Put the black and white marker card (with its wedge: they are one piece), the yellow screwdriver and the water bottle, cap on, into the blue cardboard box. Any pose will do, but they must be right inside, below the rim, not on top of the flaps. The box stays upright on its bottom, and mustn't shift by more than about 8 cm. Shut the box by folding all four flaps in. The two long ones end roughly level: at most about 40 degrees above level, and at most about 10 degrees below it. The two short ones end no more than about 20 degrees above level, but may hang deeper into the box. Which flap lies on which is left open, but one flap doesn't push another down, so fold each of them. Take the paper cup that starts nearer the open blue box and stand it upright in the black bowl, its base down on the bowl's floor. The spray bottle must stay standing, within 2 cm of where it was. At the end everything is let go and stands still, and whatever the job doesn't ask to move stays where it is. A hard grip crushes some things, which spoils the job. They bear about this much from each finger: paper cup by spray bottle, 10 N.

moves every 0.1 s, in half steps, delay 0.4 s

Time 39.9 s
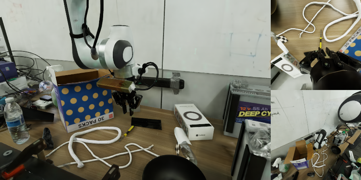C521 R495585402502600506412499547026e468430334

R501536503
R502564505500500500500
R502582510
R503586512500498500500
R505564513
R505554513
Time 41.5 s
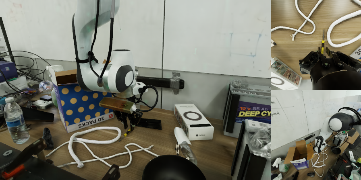C521 R495606403503600506411500546026e472446344

R502508505
R502502505
R502500505
R500500504500500500474
R501500503500500500474
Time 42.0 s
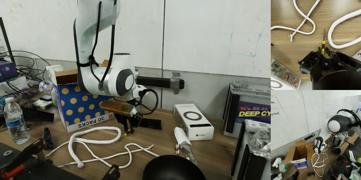C521 R495609403503600506411500546026e472449345

R499500502500500500477
R499500502500500500486
R500500500500500500486
R500500500500500500486
hold
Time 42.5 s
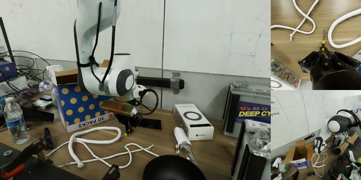C521 R495609403503600506411500546015e472448345

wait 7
R500482496
R499464493
R502420486497504501490
R506376478495508502490
R507338466492514503490
R504362462491512505490
R502356454489514504490
R498354448489516506490
R499340446489520506490
R499326446489522506490
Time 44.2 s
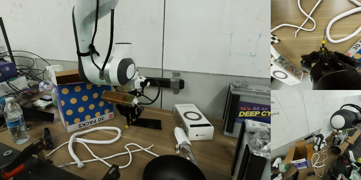C521 R497597405503600506412500548014e471440340

R495366454491518505490
R493364453491516505490
R490364451490518506490
R493350450489520506490
R484334459489522506490
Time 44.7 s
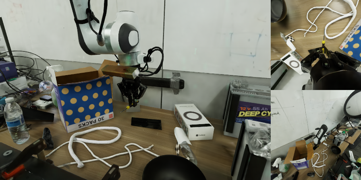C521 R500572402502600501416501554014e467423328

R472326469488524507490
R449358491489524506490
R428394512489522506490
R415430526489522506490
R406468535489520506490
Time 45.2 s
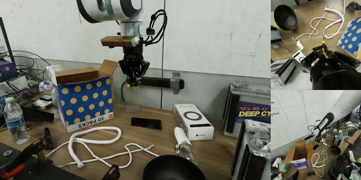C521 R502548397499600496421502561014e463411314

R407490543489518504490
R409506548489516504490
R429510538491514505490
R430514540491514505490
R429514544489514504490
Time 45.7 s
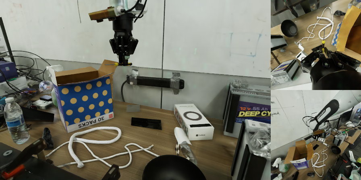C521 R490531401497600492428503569014e458407308

R419514550489514504490
R431510543491512505490
R429512544491512505490
R426512545489514504490
R419514550489514504490
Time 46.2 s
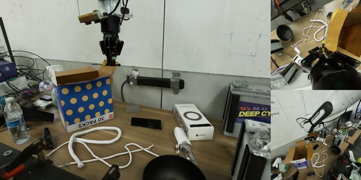C521 R478533409495599489432505573014e456410314

R430510540490512502490
R429512544490512502490
R426512545490514502490
R419512550490516502490
R430510540490512502490
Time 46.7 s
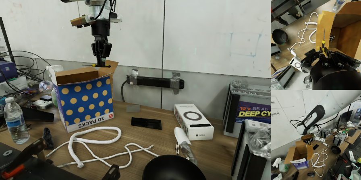C521 R466536418493599486435506576014e454414321

R430512540490512502490
R436512536490512502490
R439510535490512502490
R443510531492512503490
R450508527492510503490
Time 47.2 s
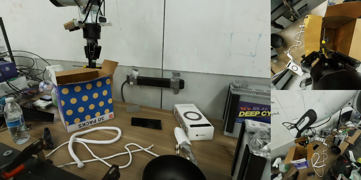C521 R454539426493598484439508579014e452420329

R458504520492508503490
R465504514493508501490
R468502512493508501490
R470504508493508501490
R469504505493508501490
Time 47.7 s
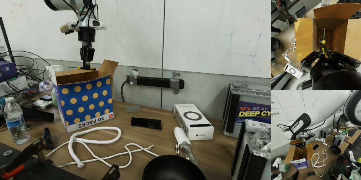C521 R446542432491598482442510581014e450426335

R469504505493508501490
R470504503493506501490
R475500502493506501490
R478496499495506502490
R482494496495506502490
